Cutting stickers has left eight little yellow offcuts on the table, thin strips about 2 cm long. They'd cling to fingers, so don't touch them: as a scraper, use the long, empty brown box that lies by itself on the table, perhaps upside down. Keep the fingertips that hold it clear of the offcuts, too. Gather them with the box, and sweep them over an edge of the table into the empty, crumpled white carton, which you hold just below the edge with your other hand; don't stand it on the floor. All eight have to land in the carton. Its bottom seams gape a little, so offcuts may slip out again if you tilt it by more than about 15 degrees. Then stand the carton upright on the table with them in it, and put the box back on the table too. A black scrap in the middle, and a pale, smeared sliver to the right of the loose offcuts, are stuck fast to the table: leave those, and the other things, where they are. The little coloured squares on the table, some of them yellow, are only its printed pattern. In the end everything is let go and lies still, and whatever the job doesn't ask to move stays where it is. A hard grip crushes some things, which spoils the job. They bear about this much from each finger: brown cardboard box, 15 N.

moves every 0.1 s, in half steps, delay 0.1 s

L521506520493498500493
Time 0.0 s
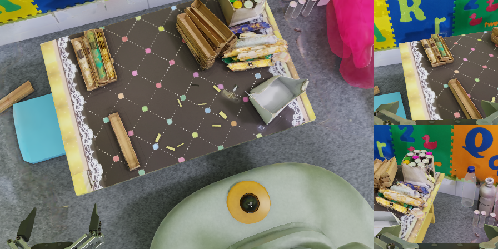C576 R598659316452557567581500559102e643621176 L447662257493560580600500509102e509627128

L541512540484494498494
L560504556486496497489e296394438
L572520546479500497493
L578528544475498495495e222388531
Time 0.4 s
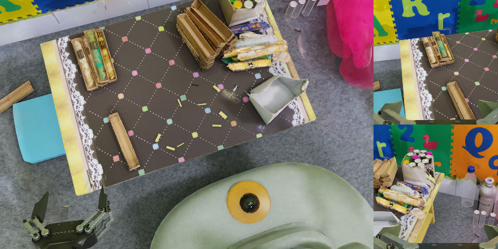C576 R598659316452557567581500559102e643621176 L452662265489565575599500514093e490619124

L560524527481500496500e296418544
L560524527480500499493e327462583
L560520539480500499494
L562510552483498497500
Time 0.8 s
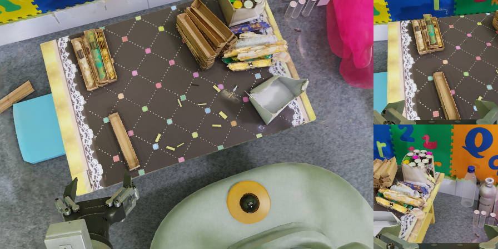C576 R598659316452557567581500559102e643621176 L462667271488575565598500518086e452607133

L537500537493500500500e419510598
L536500539493500500493e448530598
L546514539484496498493
L560508556486496497495
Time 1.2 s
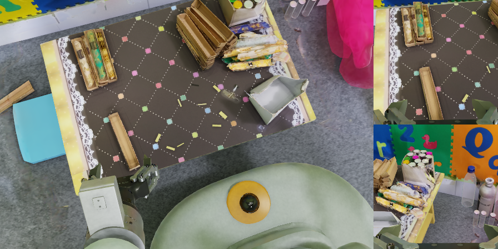C576 R598659316452557567581500559102e643621176 L471669278487581557598500521080e437614156

L539500539493498497500e483536596
L539502536495496496494
L547512534489492498494
L567512546488492493500e448466673
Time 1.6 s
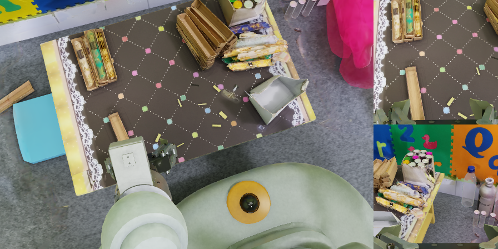C576 R598659316452557567581500559102e643621176 L479671285487586549597500526075e435625178

L537504530493494497500e424422631
L521506524493492504494e426386644
L548512528490490500494
L555510538491490501495
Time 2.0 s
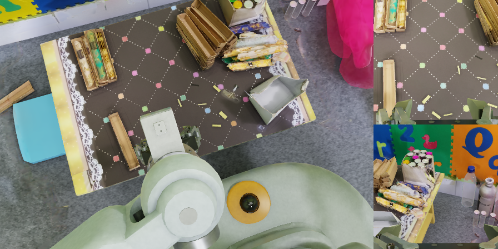C576 R598659316452557567581500559102e643621176 L491673290488590543594497533069e428616206

L528502527497494502500e497424610
L529504521497494502493
L551512518493486497494
L568512526495484496500e550448623
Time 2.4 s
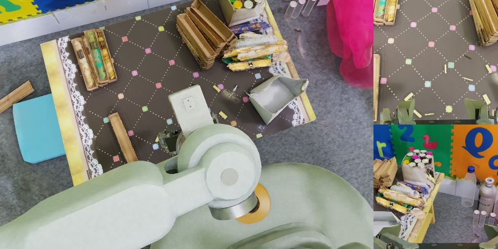C576 R598659316452557567581500559102e643621176 L500675295486592537592497540063e428602230

L532506519497492499500e528448577
L536506517498490501493
L552510516499482498493
L573512516497482495495
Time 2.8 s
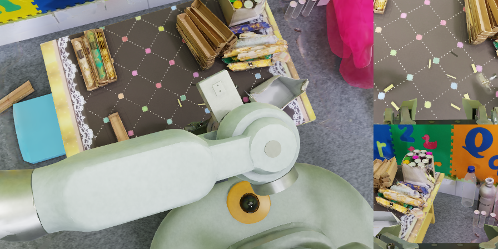C576 R598659316452557567581500559102e643621176 L511676299485593534587496549057e436595248

L536506510499488498500e541460557
L538506513500488500494e545470552
L552510513500482500494
L571512512501482497500
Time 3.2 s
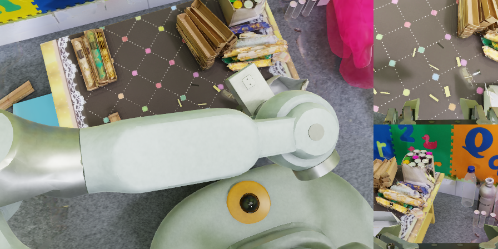C576 R598659316452557567581500559102e643621176 L522678301483594531581495559051e447591261

L541508506499490498500
L539508507499488498493e547482534
L550510510501482497494e559486537
L556508515501484497500
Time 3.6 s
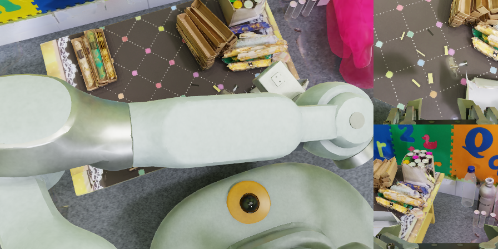C576 R598659316452557567581500559102e643621176 L533680302482594529574493567045e458590269

L542508508499486498500
L530514509499490498493
L522520507499494498493
L514520507500494500495
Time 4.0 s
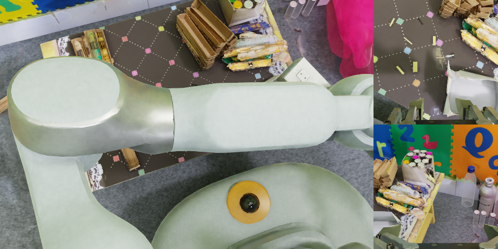C576 R598659316452557567581500559102e643621176 L541682304481594527568492573039e467591274

L513516505502496499500
L511514505502496499500
L507512503
L508510502500498500500
